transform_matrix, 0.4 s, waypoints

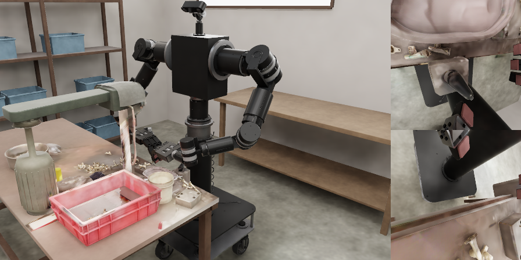R 236 -211 25, -71 65 -28, 70 60 -38, 117, tips -37 84 167, 63 209 226, 55 232 198, 59 251 165. L 286 64 73, -95 -29 -14, -32 74 59, 117, tips -32 -92 165, 50 -216 211, 37 -239 184, 38 -257 151. Base. Camera 1501 1406 924, -67 -66 -34, -70 71 0
right matrix: 0.078 0.703 -0.707 0.236 0.469 0.600 0.648 -0.211 0.880 -0.382 -0.283 0.025; gripper: 0.117; thumb: -0.037 0.084 0.167; index: 0.063 0.209 0.226; middle: 0.055 0.232 0.198; ring: 0.059 0.251 0.165
left matrix: 0.068 -0.316 -0.946 0.286 -0.601 0.744 -0.292 0.064 0.796 0.589 -0.139 0.073; gripper: 0.117; thumb: -0.032 -0.092 0.165; index: 0.050 -0.216 0.211; middle: 0.037 -0.239 0.184; ring: 0.038 -0.257 0.151
base: 0.000 0.000 0.000

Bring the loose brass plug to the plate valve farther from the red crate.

right matrix: 0.077 0.703 -0.707 0.238 0.469 0.600 0.648 -0.209 0.880 -0.381 -0.283 0.025; middle: 0.056 0.233 0.198; ring: 0.060 0.250 0.164
left matrix: 0.065 -0.312 -0.948 0.289 -0.602 0.745 -0.287 0.067 0.796 0.590 -0.139 0.072; thumb: -0.032 -0.091 0.165; ring: 0.038 -0.256 0.151
